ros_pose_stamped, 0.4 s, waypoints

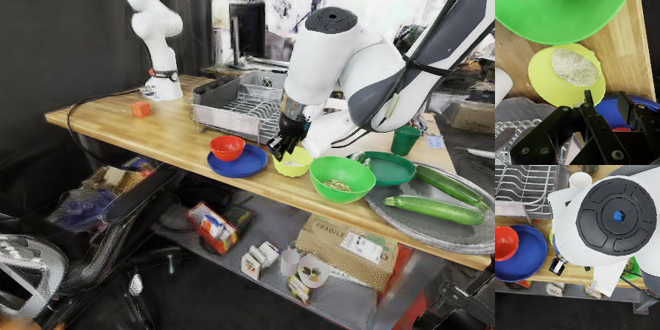R 612 182 86, 40 -16 -90, -17 96 -24, 36. Camera 177 530 404, 73 -40 -55, -47 -88 2
pose: {position: {x: 0.6119, y: 0.1825, z: 0.0861}, orientation: {x: -0.108, y: 0.969, z: -0.104, w: 0.196}}
gripper: {position: 0.0360}

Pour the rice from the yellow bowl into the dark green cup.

pose: {position: {x: 0.6144, y: 0.1836, z: 0.0832}, orientation: {x: -0.108, y: 0.969, z: -0.104, w: 0.199}}
gripper: {position: 0.0351}
